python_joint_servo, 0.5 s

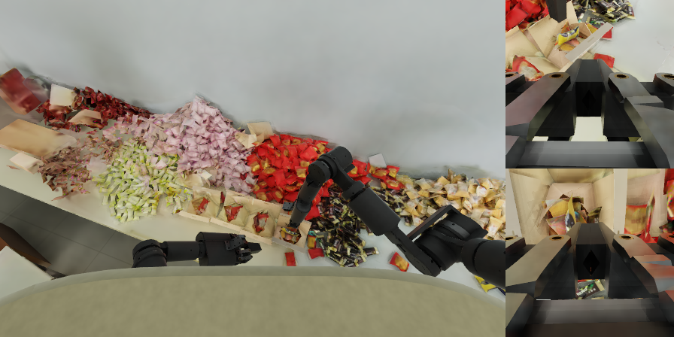R joints -56 88 52 -74 21 96 -35, 486 -157 104, 9 3 -100, 94 -34 7, 0. L joints -78 -90 145 -112 -7 58 21, 371 -15 153, 25 -72 -64, -94 -33 0, 0. Torso joints 268. Base. Camera 119 -1 865, 64 -1 -77, 0 -100 1
right.servo_j([-0.974, 1.536, 0.914, -1.297, 0.360, 1.671, -0.603])
right.gripper.move(0.000)
left.servo_j([-1.368, -1.568, 2.538, -1.957, -0.120, 1.006, 0.372])
left.gripper.move(0.000)
torso.move(0.268)
base.move(0.000, 0.000, 0.000)

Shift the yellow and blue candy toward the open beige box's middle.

right.servo_j([-0.990, 1.555, 0.914, -1.188, 0.333, 1.563, -0.630])
right.gripper.move(0.004)
